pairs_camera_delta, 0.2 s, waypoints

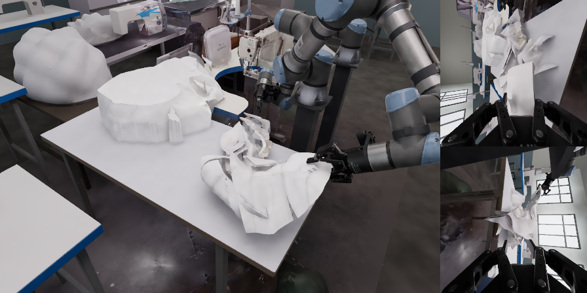R 189 -190 1501, -24 73 -64, -5 -67 -75, 54. L 289 64 916, -74 20 65, 52 78 35, 54. Camera 810, 1 -80 -61

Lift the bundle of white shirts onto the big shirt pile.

R: position x=+2 y=+10 z=+3 rotation rx=-0.8 ry=-0.6 rz=+0.8 grip=+1 | L: position x=+0 y=+0 z=+0 rotation rx=+0.0 ry=+0.1 rz=+0.0 grip=-32
